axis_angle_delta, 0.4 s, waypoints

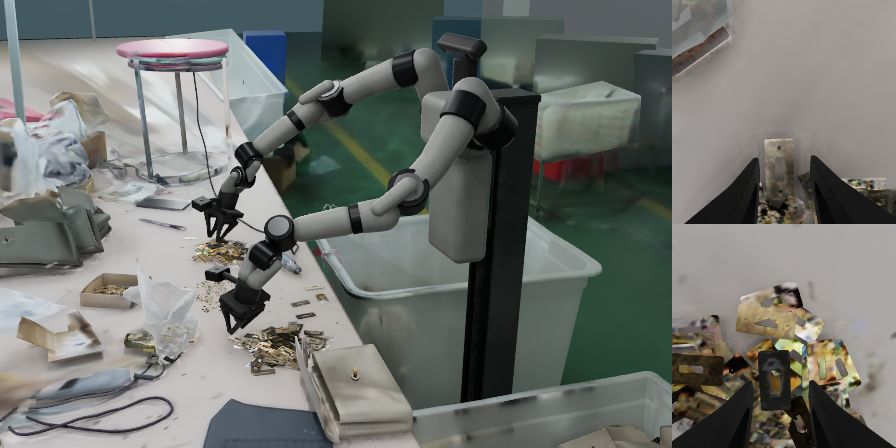R 548 -364 59, 37 2 -93, 46 -87 16, 34. L 604 135 31, 20 -30 -93, -83 -56 0, 31. Camera 914 1637 828, -32 -88 -34, -94 34 0

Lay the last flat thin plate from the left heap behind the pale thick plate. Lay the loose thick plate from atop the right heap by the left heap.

right position: 0.1 0.4 -2.1; rotation: 0.58 0.36 0.73 0.2; gripper: 3.5
left position: 0.5 0.1 -1.9; rotation: 0.01 -0.70 -0.72 0.6; gripper: 3.1
